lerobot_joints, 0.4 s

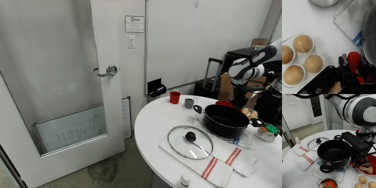R joints -19 74 -10 -64 11 116 -6, 573 -281 82, -33 16 -93, 42 91 0, 18. Camera 345 714 602, 71 -53 -46, -59 -81 1
{"j1.pos": -19.3, "j2.pos": 74.4, "j3.pos": -10.1, "j4.pos": -63.6, "j5.pos": 10.9, "j6.pos": 116.2, "j7.pos": -5.9, "grip.pos": 21}

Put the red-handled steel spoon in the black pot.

{"j1.pos": -14.3, "j2.pos": 50.7, "j3.pos": -10.8, "j4.pos": -90.4, "j5.pos": 10.5, "j6.pos": 122.4, "j7.pos": -4.9, "grip.pos": 0}
